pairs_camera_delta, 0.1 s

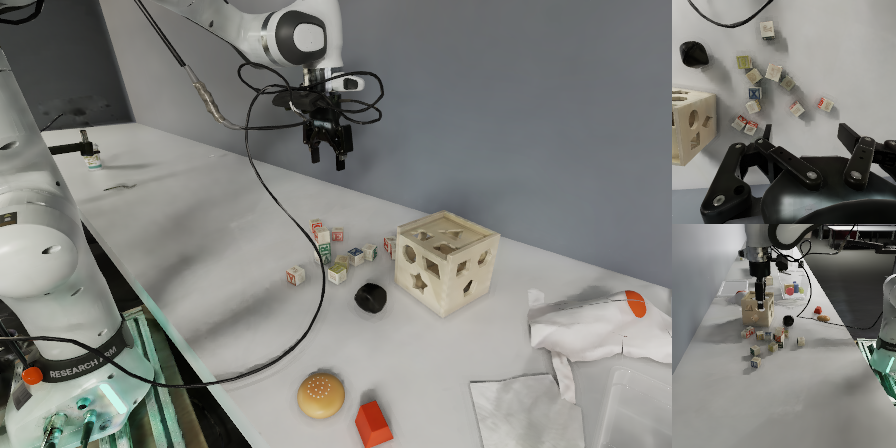R -19 -139 796, 4 89 46, -67 -31 67, 87. Camera 460, -4 -89 -46

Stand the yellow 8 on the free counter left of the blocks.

position x=+0 y=+10 z=-6 rotation rx=+0.9 ry=+0.4 rz=-0.9
